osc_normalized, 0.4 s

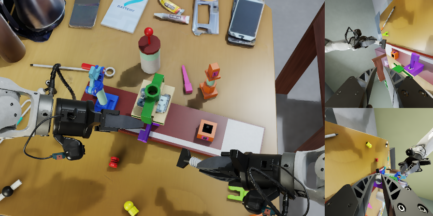R 281 -24 137, 8 89 -46, 15 44 88, 15. L 336 120 187, 12 -93 -34, 27 36 -89, 27. Camera 92 42 834, 40 4 -91, 11 -99 0

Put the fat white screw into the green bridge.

[0.007, 0.002, 0.055, 0.313, -0.126, 0.010, 1.00, -0.107, -0.151, -0.056, -0.322, -0.029, -0.007, 0.43]
